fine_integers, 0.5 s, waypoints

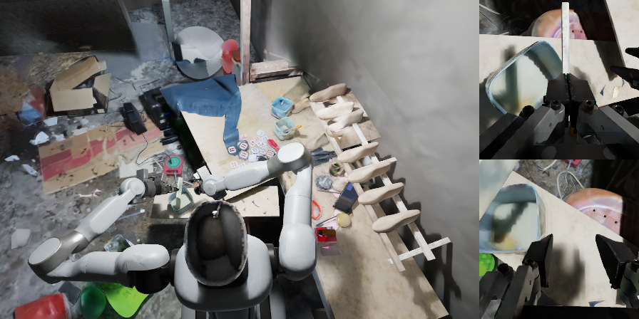R 429 133 76, 34 31 -89, 52 -85 -10, 44. L 417 244 95, 31 -46 -83, -6 -88 46, 4. Camera -111 -47 1391, 47 -2 -88, -5 -100 -1
42914,13274,7602,-27606,-7437,-6148,4420,41736,24408,9525,26179,239,4357,389

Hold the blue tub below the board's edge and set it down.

42031,19377,3658,-27890,-8491,-6333,4462,40613,33078,9815,27914,-16,4179,0
